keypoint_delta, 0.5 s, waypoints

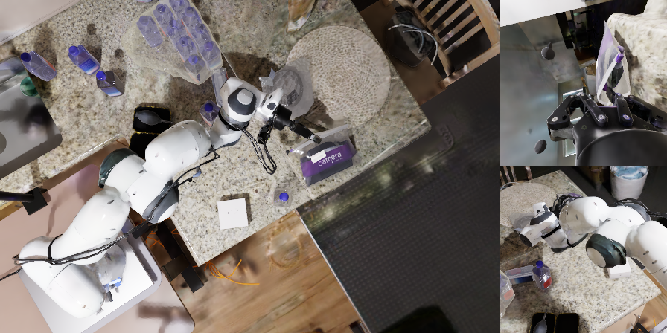R 217 1363 233, 87 12 -48, 2 96 27, 52. Camera 1570, 0 99 11, 100 0 0

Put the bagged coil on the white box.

R440450556509576511471568543
